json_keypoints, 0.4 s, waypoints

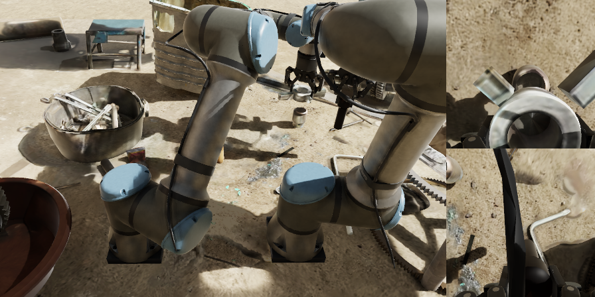R 358 -405 232, 0 0 -100, -50 -87 0, 40. L 550 -319 144, 0 0 -100, -50 -87 0, 74. Camera -561 1 764, 79 -2 -62, -1 -100 1
{"right": {"points": [358.6, -405.3, 351.6, 373.4, -379.2, 231.6, 343.2, -431.4, 231.7]}, "left": {"points": [550.3, -318.7, 263.8, 526.2, -359.7, 143.9, 573.5, -278.1, 143.6]}}

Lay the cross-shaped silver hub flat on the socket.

{"right": {"points": [358.7, -404.9, 351.7, 368.1, -388.3, 231.7, 348.7, -421.9, 231.8]}, "left": {"points": [566.0, -330.7, 209.9, 547.1, -363.4, 90.1, 584.7, -299.4, 89.7]}}
